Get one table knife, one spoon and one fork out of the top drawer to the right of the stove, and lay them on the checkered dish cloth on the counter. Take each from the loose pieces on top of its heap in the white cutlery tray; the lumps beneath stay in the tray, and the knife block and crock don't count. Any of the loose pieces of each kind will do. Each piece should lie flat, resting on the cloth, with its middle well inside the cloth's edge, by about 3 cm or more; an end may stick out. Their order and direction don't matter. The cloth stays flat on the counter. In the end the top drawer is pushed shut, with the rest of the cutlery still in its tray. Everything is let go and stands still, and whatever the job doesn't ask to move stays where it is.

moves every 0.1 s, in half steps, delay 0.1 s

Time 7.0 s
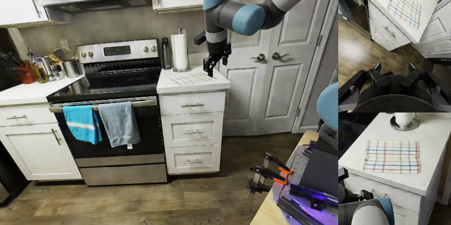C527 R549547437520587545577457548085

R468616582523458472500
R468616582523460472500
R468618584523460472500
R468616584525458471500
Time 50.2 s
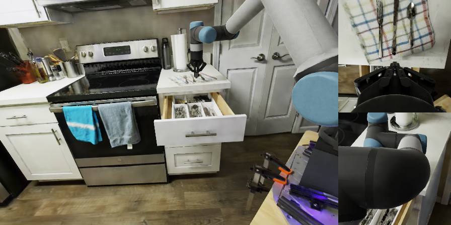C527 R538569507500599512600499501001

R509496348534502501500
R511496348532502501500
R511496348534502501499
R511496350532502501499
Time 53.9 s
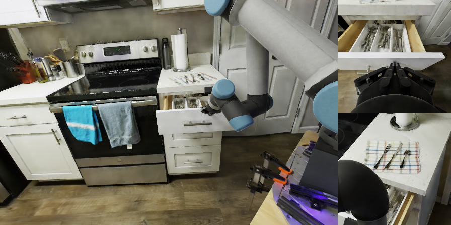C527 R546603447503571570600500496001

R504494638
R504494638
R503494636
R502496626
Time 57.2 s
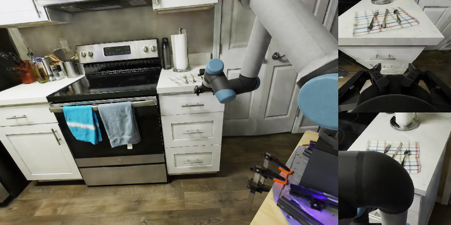C527 R547590482503571570600500496085

hold
hold
hold
hold
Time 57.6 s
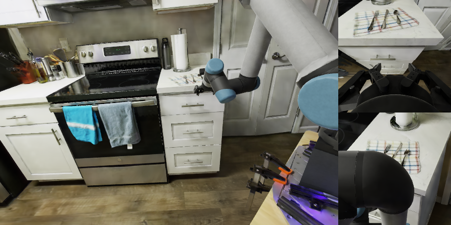C527 R547590482503571570600500496085

hold
hold
hold
hold
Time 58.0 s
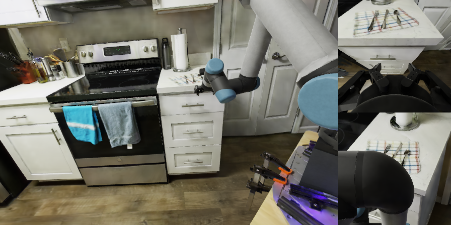C527 R547590482503571570600500496085

hold
hold
hold
hold
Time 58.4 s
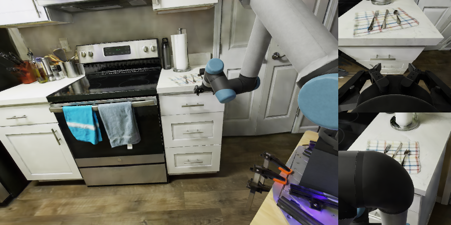C527 R547590482503571570600500496085

done
